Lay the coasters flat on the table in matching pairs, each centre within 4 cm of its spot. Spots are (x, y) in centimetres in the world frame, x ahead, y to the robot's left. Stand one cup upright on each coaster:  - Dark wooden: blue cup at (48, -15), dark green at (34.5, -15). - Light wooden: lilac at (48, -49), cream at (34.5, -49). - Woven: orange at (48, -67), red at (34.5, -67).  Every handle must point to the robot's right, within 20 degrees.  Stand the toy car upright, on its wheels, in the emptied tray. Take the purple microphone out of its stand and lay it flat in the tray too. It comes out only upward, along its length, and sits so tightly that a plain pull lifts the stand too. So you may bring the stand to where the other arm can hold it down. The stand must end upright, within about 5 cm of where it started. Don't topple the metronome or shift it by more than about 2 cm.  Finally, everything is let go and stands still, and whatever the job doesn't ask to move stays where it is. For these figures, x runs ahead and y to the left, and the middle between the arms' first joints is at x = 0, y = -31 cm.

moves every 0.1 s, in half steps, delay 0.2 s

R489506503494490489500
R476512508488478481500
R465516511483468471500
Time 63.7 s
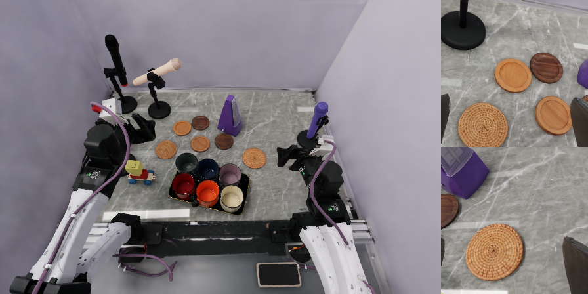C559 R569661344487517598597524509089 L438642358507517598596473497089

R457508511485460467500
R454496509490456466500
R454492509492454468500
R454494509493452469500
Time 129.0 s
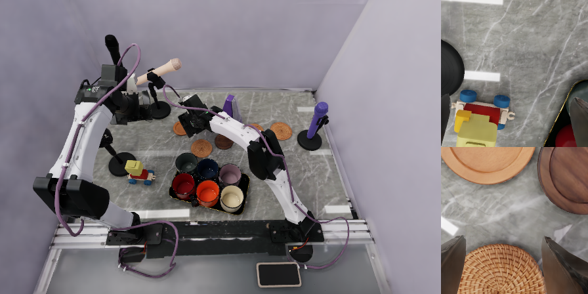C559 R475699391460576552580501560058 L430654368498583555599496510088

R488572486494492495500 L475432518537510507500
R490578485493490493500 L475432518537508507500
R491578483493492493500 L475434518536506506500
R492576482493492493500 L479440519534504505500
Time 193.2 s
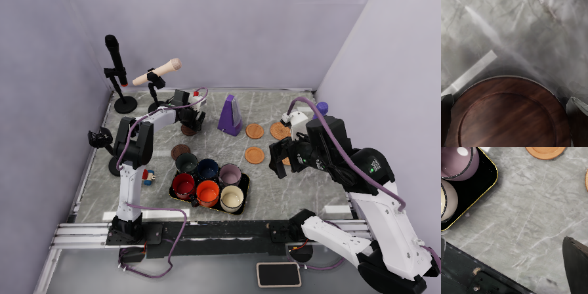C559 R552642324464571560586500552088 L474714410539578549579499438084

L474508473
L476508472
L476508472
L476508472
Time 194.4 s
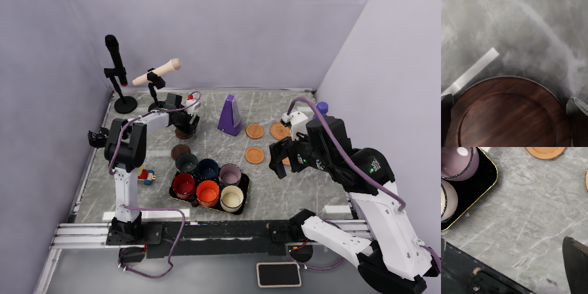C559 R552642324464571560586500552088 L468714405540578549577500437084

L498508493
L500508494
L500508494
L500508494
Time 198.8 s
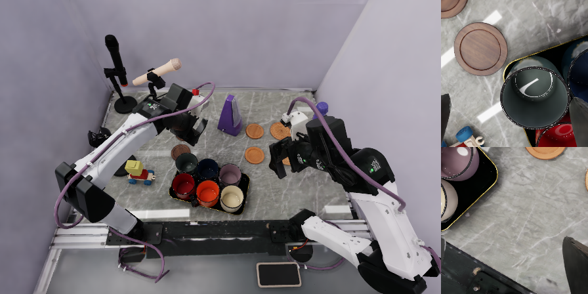C559 R552642324464571560586500552088 L476660356526584548581508442088

L508358433538498480500
L508356433537498478500
L503362429537500475500
L500364426534500472500
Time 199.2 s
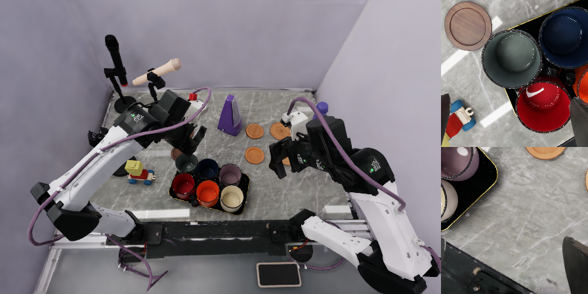C559 R552642324464571560586500552088 L477647341531580552579509439088

L500366424534500469500
L497368424533500468500
L495372421530500465500
L489376421530502462500
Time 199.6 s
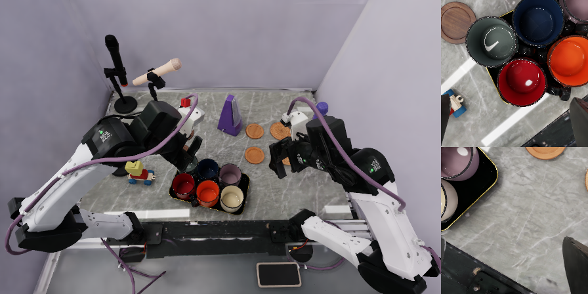C559 R552642324464571560586500552088 L478634324541573555575508434088

L485376423527502457500
L479376423524502454500
L483398460520494458500
L489422495514486467500
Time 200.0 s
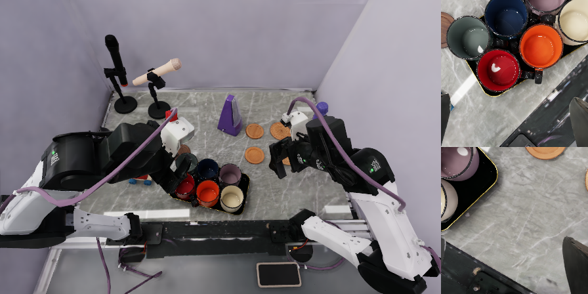C559 R552642324464571560586500552088 L477621307554564554567505426088

L494448524512480476500
L502452524511484477500
L506448522512486476500
L509448520512488476500
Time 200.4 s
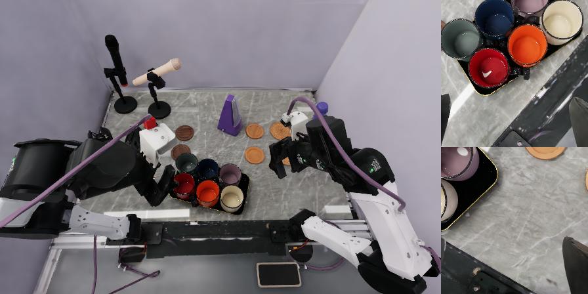C559 R552642324464571560586500552088 L473618303557560555568503426088

L510450518512490476500
L513462512508494480500
L517472508505498483500
L516480504504500487500
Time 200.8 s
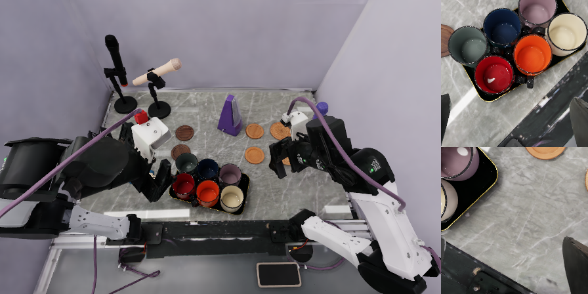C559 R552642324464571560586500552088 L473614305557555561572503430088

L511486500503502491500
L507494498
L503500497
hold
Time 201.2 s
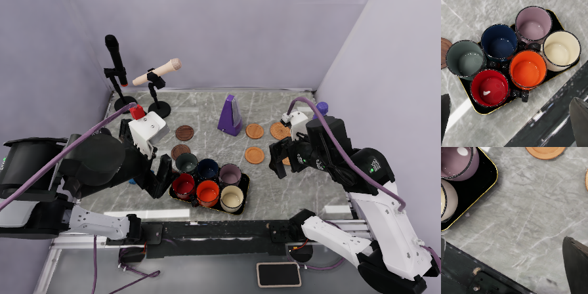C559 R552642324464571560586500552088 L475611306560551562572500431088

L499504499
L500504497
L500504497
L500504497
L499504499
L499504499
L499504499
L501504499
L501504499
L499504499
hold
L509526514495506514460
L522552529491508527460
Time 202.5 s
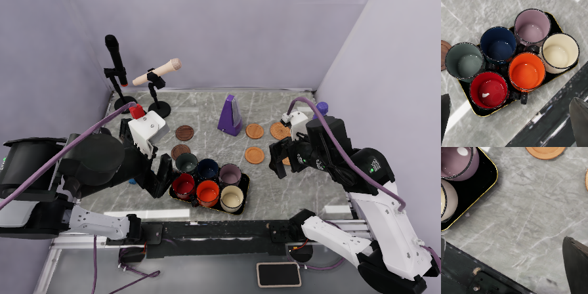C559 R552642324464571560586500552088 L475611306560550562572500431088

L524554530491510527460
L536566531488516530479
L546568532487522529484
L541564535487518526494
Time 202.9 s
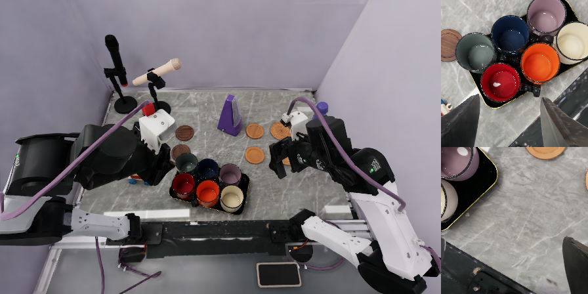C559 R552642324464571560586500552088 L476617311554560560571506430036

L541566538487520523500
L542570540487522523500
L537570540487522520500
L537570543487522520500
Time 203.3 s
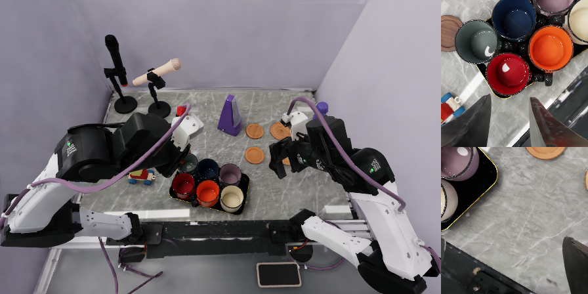C559 R552642324464571560586500552088 L480629317546573552565512425030

L540574543485522519500
L537572543485522519500
L534576543484522520500
L531578543484524520500
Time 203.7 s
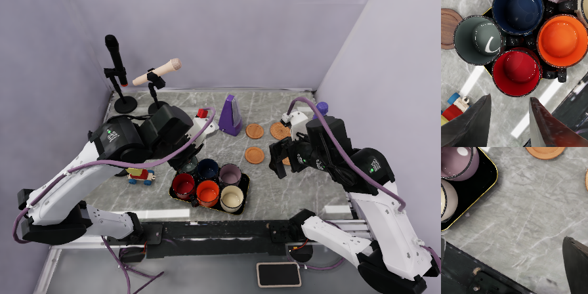C559 R552642324464571560586500552088 L484640324539581543558514420030

L528576540484524518500
L525580543484526518500
L526580546482528516500
L524576544482528513500
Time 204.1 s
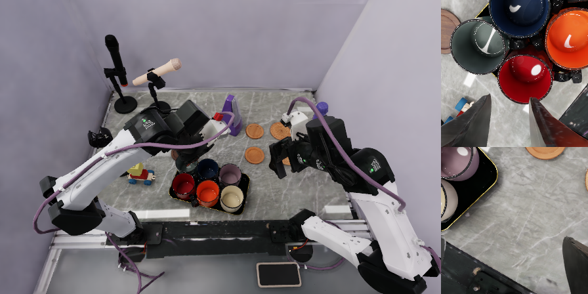C559 R552642324464571560586500552088 L488651331533589533548514413030

L523580546481528512500
L521578545481530512500
L518574542482528508500
L518576542483528506500
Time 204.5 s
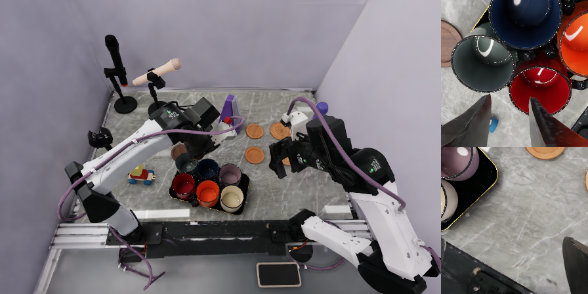C559 R552642324464571560586500552088 L490662338527594521537510407030

L518570539484528502500
L517566535484526499500
L514550524487520499500
L510544515490514496500
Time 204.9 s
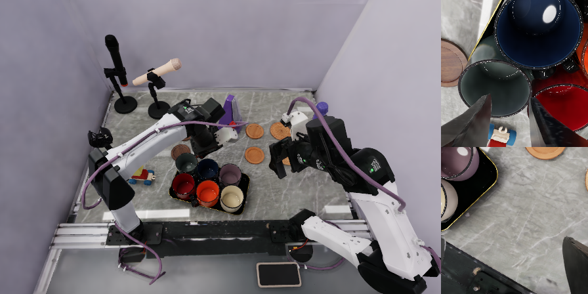C559 R552642324464571560586500552088 L492674345524597511525505403030

L509538508493510496500
L507538507491508495500
L503542503491506497500
L501542501490504499500
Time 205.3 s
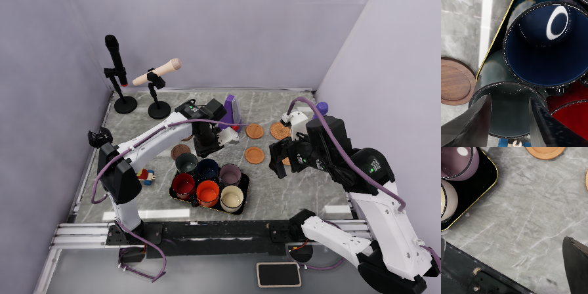C559 R552642324464571560586500552088 L493679348525597508519504402030

L501538499490502499500
L501534499490502499500
L500534497490502499500
L497536497490502499500
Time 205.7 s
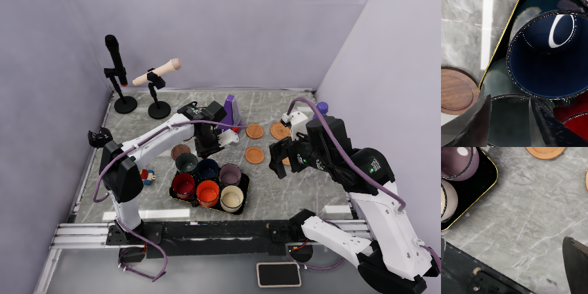C559 R552642324464571560586500552088 L494683349525597507517503401030

L497532494490502499500
L497526494490500499500
L498520493490500499500
L497516492490500499500
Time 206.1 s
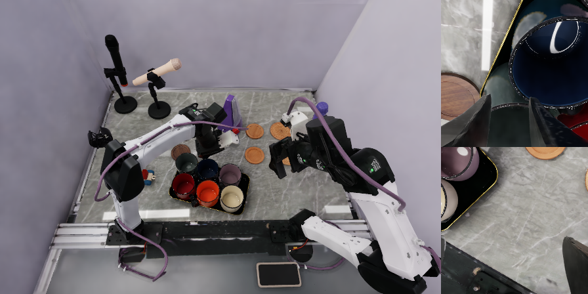C559 R552642324464571560586500552088 L494685349525597506516503401030

L497516492490500499500
L497516492490500499500
L496514493490498499500
L497512492493498499500
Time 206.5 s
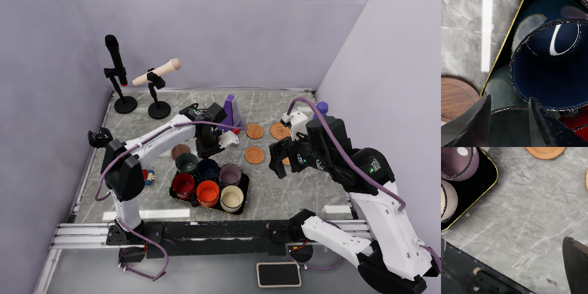C559 R552642324464571560586500552088 L494686349525597505515501401030

L498506493
L500500494
L501496499
L501494501
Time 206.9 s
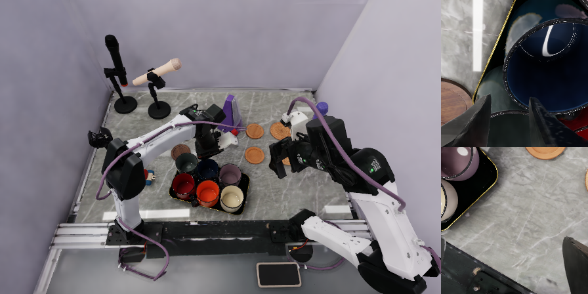C559 R552642324464571560586500552088 L493688348525597502516497401030

L501494501
L501494501
L501494501
L501494501
L500494500
L500494500
L500494500
L500494500
L500494500
L500494500
L500494500
L500496500
L500496500
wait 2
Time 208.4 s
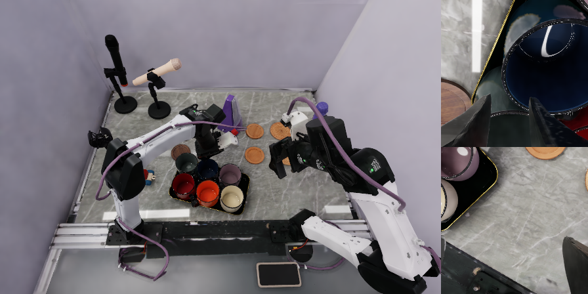C559 R552642324464571560586500552088 L493688348526597502516498401030

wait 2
L502522504
L503540508
L505554510
L504544507
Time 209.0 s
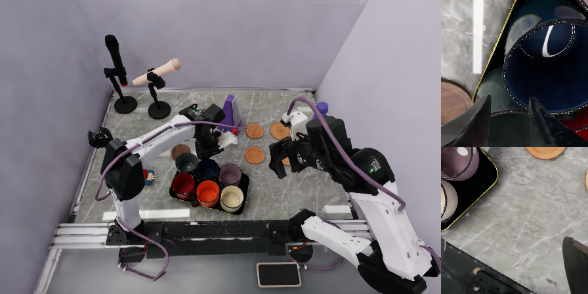C559 R552642324464571560586500552088 L494689349526596503516498401030

L504542507
L503544506
L499550501
L499548501497502506500
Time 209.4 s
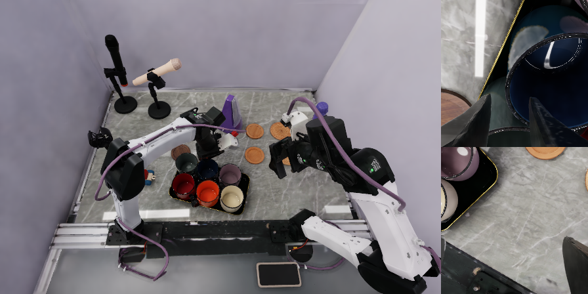C559 R552642324464571560586500552088 L494692349527596504516499401030

L500544503
L500542503
L496546502497500506500
L494550500496500507500
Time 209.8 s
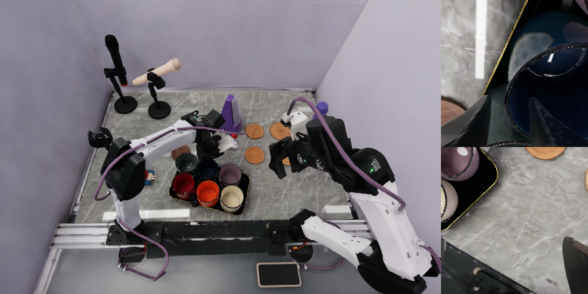C559 R552642324464571560586500552088 L495695349528596504516500401030

L494544500496500507500
L496536502496502507500
L496532502496502507500
L494530500496500507500
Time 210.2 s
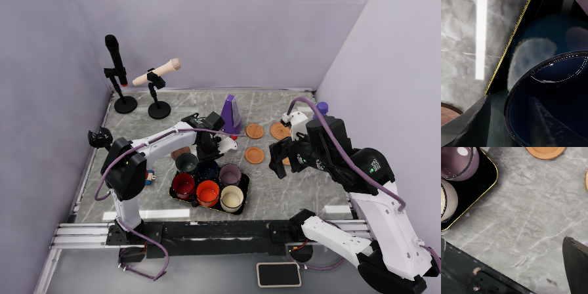C559 R552642324464571560586500552088 L495697349528596505516500401030

L494530500496500507500
L494530500496502507500
L494528497496502507500
L494520497496502504500
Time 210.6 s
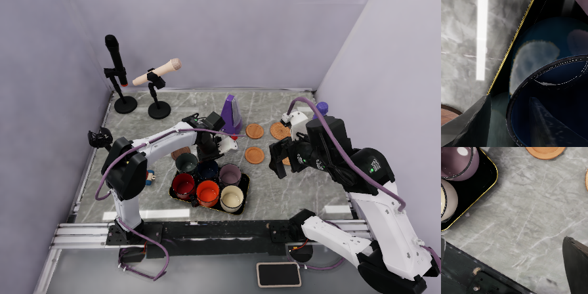C559 R552642324464571560586500552088 L495699350527596504516500401030

L497508500
hold
hold
hold
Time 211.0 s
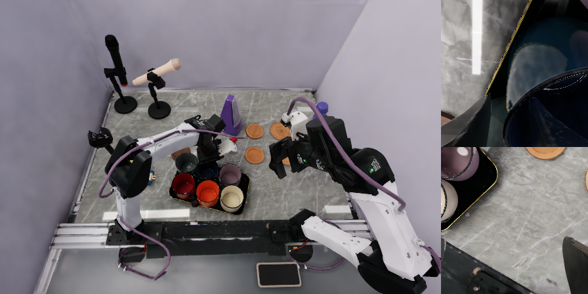C559 R552642324464571560586500552088 L494701349525597502516498401030

hold
hold
hold
hold
hold
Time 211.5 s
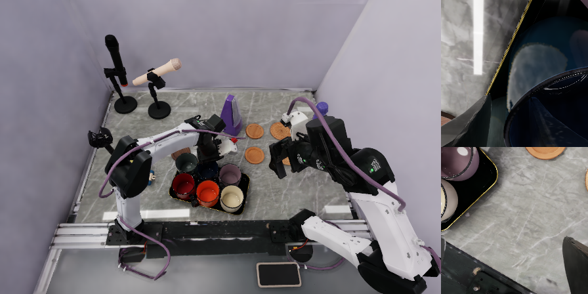C559 R552642324464571560586500552088 L494701349525597502515498401030

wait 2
L500498500500498500470
L500496500500498500470
L500498500500498500480
L500498500500498500494
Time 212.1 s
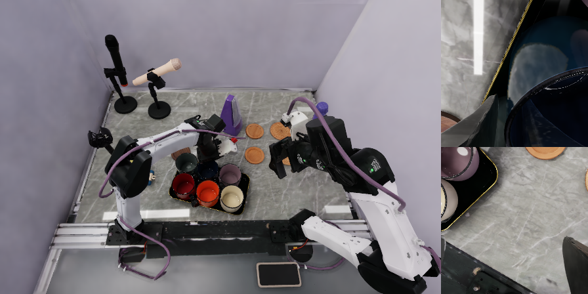C559 R552642324464571560586500552088 L494701349525597502515498401007

L500498500500498500494
L500498500500498500494
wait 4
L502486504
L503474508
L503440511
L505410513
L503386508
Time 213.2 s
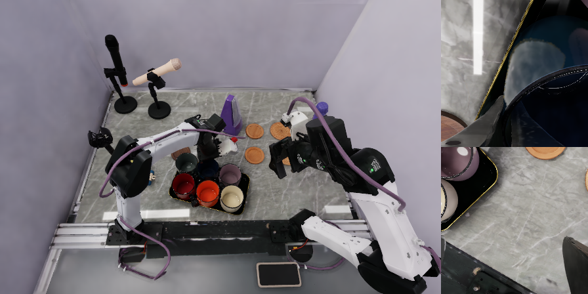C559 R552642324464571560586500552088 L494700350525597502516498401007

L497378503
L488372489500500500494
L484364482501502499494
L478384482504496496494
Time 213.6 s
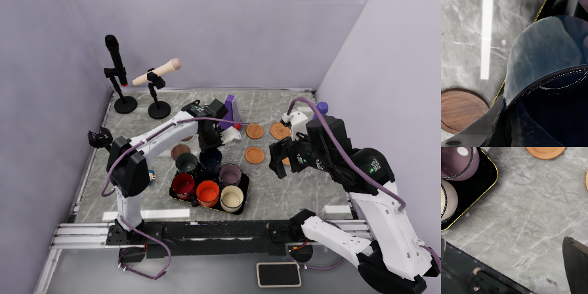C559 R552642324464571560586500552088 L497681354529596507516502401007

L477404484507492493494
L471440490504484496494
L470448494504480496494
L469444507507470493494
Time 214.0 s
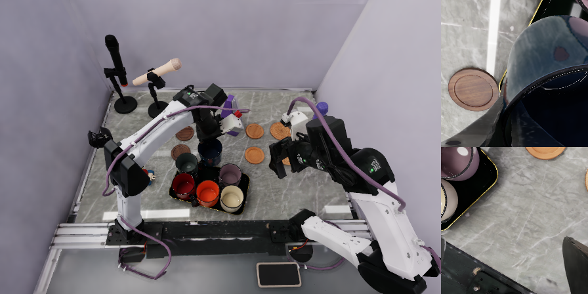C559 R552642324464571560586500552088 L496669354530595509518503402007

L469442515508464491494
L465448520507454493494
L464456524505450494494
L464466524503446494494
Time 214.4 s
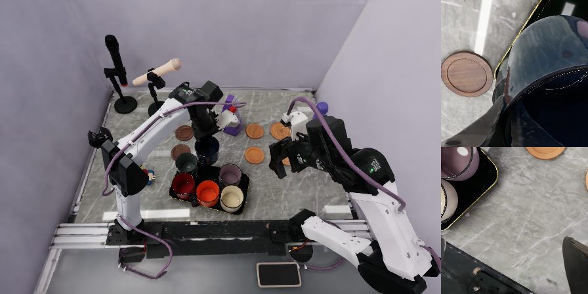C559 R552642324464571560586500552088 L492667356528595513533503406007

L464474524501446496494
L466482528500444497494
L467490529500444497494
L470496532499444499494
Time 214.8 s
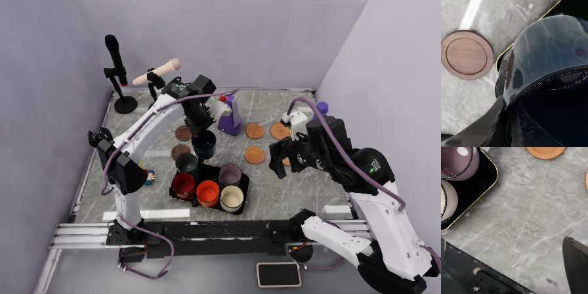C559 R552642324464571560586500552088 L486666360524595519556502417007

L470506532497444497494
L473508535497444497494
L473506535499444499494
L473504538500444497494
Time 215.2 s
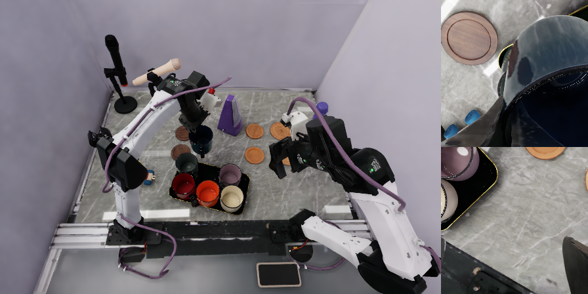C559 R552642324464571560586500552088 L480668365518596521576501435007

L473504538501444499494
L471504536503444497494
L470504538504444498494
L472502539504444498494
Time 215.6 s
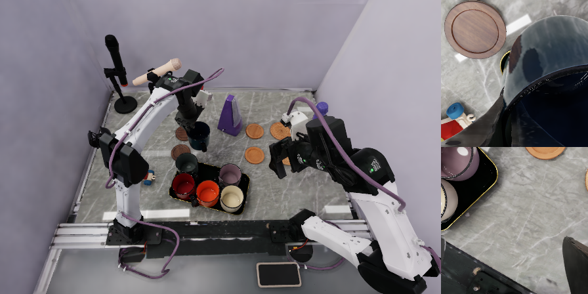C559 R552642324464571560586500552088 L475671370511597522590500457007

L472504542506444497494
L470504543506444497494
L467504541506442497494
L469502542508442497494
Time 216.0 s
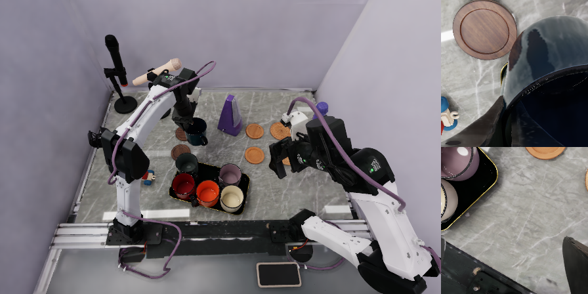C559 R552642324464571560586500552088 L471674374504597523598500482007

L469502542508442497494
L469502542511444497494
L468500546511444497494
L466502548513444498494
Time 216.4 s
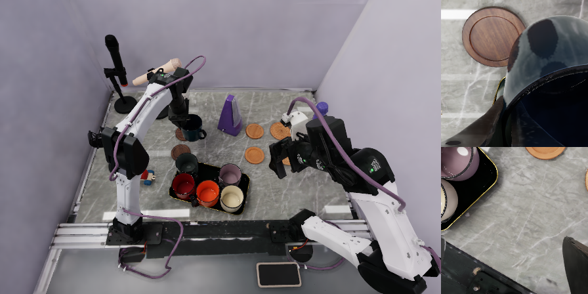C559 R552642324464571560586500552088 L465677379498597522600500509007

L466502551514444497494
L465506549513442498494
L465508552516442498494
L465516555514444500494
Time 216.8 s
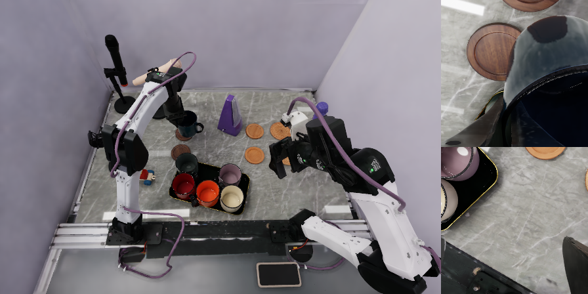C559 R552642324464571560586500552088 L459680383492597521594500535007

L465524552513446501494
L470538546506456503494
L479544540504466504494
L487532532504478504494
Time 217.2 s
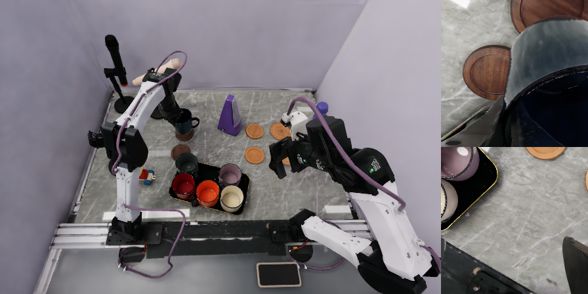C559 R552642324464571560586500552088 L454687388486597518582501558007

L494524524507486504494
L498516520510492504494
L496510519511496502494
L495518511507496504494
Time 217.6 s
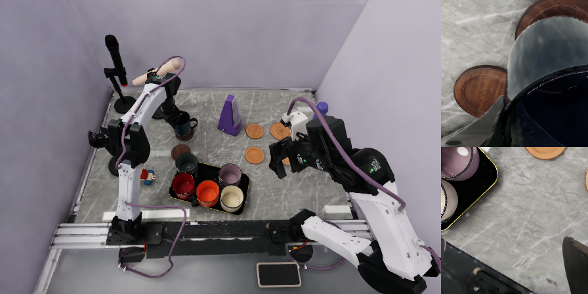C559 R552642324464571560586500552088 L453693390484598515576502564007

L495514509507498504494
L495510511509498503494
L495510511509498503494
L495506511510498504494
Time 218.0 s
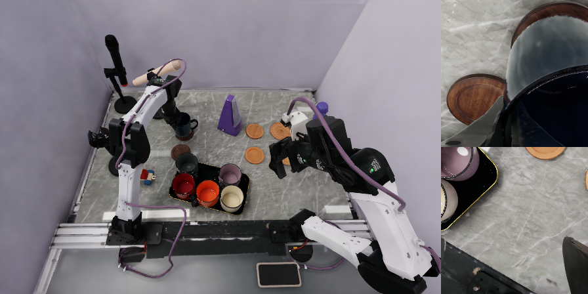C559 R552642324464571560586500552088 L453697390484598514576503565007

L495500511510498504494
L493498510510498504494
L495496509509500503494
L493498507507500504494
